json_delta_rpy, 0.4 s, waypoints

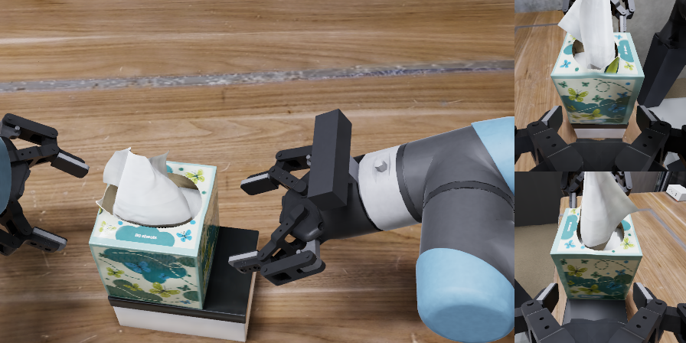R 406 -9 188, 14 81 -57, 99 -17 1, 85. L 437 177 188, -14 -81 -58, -98 17 -1, 85. Camera 5 -3 879, 56 -3 -83, -5 -100 0

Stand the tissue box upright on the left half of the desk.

{"right": {"position": {"x": 3.0, "y": 15.1, "z": -10.3}, "rotation": {"roll": 0.0, "pitch": 0.6, "yaw": -0.5}}, "left": {"position": {"x": -1.1, "y": -14.4, "z": -9.6}, "rotation": {"roll": -0.1, "pitch": 0.3, "yaw": 0.0}}}
